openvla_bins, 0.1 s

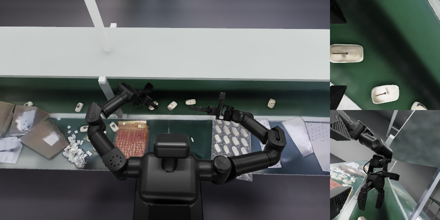R 156 -17 1237, -99 -15 6, 7 -6 100, 85. L -96 -55 1483, 30 15 94, 73 61 -32, 108. Camera 1363, -1 -45 -89

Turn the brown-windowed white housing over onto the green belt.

128 128 128 128 128 128 202 128 127 127 128 128 128 255
